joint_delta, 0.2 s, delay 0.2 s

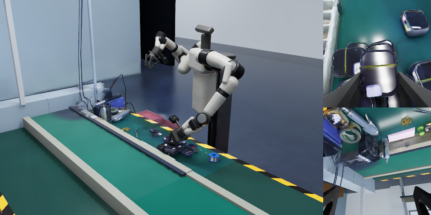R joints 52 82 116 -135 26 -67 -92, 279 -248 372, 56 4 -83, 0 100 5, 89. L joints -24 91 -62 -103 31 -23 -35, 309 287 70, 26 -67 -69, -94 -35 -1, 43. Camera 900 1768 842, -31 -89 -34, -94 33 0

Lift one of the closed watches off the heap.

L489515495487506503500457
